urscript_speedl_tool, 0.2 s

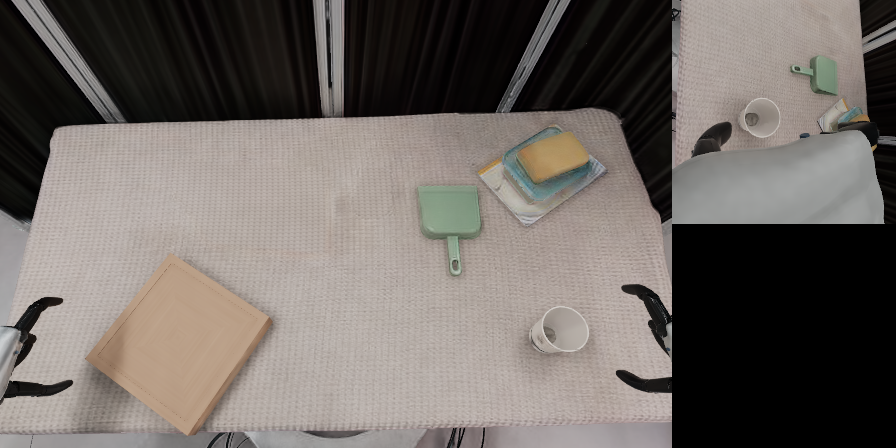R 379 654 117, -43 78 45, 0 -49 87, 105, tips 7 64 142, 4 159 145, -7 86 89, -22 89 75, -39 89 66. L -403 707 113, 41 83 37, -17 -33 93, 104, tips -32 64 141, -30 158 144, -5 80 81, 14 85 86, 29 89 67. Camera 871, -1 92 39, 100 1 0

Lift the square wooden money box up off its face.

speedl(in_tool([0.236, 0.044, 0.140, 0.76, 0.06, -0.74]), a=5) # right
rq_move(13) # right
set_thumb([0.000, 0.000, 0.000]) # right
set_index([-0.002, -0.007, 0.002]) # right
set_middle([0.000, 0.000, 0.000]) # right
set_ring([0.000, 0.000, 0.000]) # right
set_little([0.000, 0.000, 0.000]) # right
speedl(in_tool([0.039, 0.006, 0.010, 0.32, 0.03, 0.01]), a=5) # left
rq_move(26) # left
set_thumb([0.001, 0.019, -0.006]) # left
set_index([0.006, -0.016, 0.005]) # left
set_middle([0.000, 0.000, 0.000]) # left
set_ring([0.000, 0.000, 0.000]) # left
set_little([0.000, 0.000, 0.000]) # left
